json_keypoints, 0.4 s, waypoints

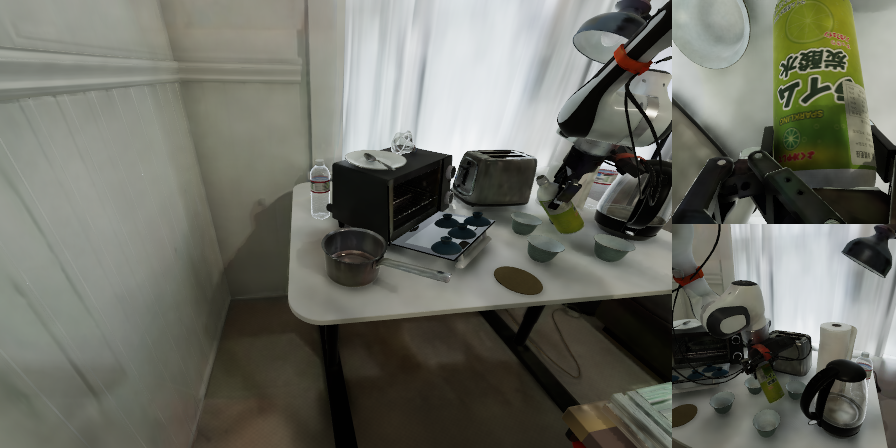R 538 -62 114, 27 -1 -96, -77 60 -22, 64. Camera -75 690 433, 86 -16 -48, -17 -98 1
{"arm": {"points": [506.6, -60.7, 229.3, 570.9, -87.5, 122.8, 506.1, -36.7, 104.4]}}

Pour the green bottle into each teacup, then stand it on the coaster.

{"arm": {"points": [493.5, -63.7, 290.1, 546.3, -50.0, 180.8, 509.4, -25.0, 175.4]}}
